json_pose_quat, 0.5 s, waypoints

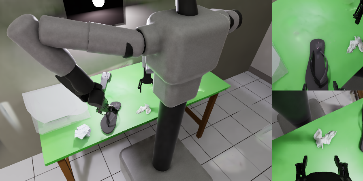R 221 6 101, -42 21 -88, 45 89 0, 70. L 158 284 107, 36 -27 -89, -59 -81 0, 70. Camera -504 473 837, 67 -36 -65, -47 -88 1
{"right": {"position": [0.221, 0.006, 0.101], "rotation": [0.235, -0.226, -0.944, -0.055], "gripper": 0.070}, "left": {"position": [0.158, 0.284, 0.107], "rotation": [0.073, 0.925, -0.303, 0.218], "gripper": 0.070}}

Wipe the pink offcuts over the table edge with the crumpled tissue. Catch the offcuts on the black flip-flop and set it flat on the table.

{"left": {"position": [0.155, 0.287, 0.116], "rotation": [0.070, 0.924, -0.310, 0.213]}}
